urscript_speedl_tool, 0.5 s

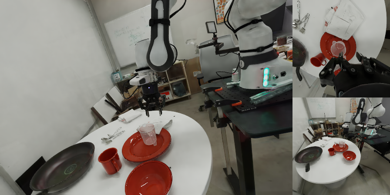R -54 298 636, -15 99 -4, 98 14 -10, 55. Camera 455, -10 30 95, 95 31 0

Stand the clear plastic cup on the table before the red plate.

speedl(in_tool([0.000, -0.002, 0.033, 0.00, 0.01, -0.17]), a=5)
rq_move(93)
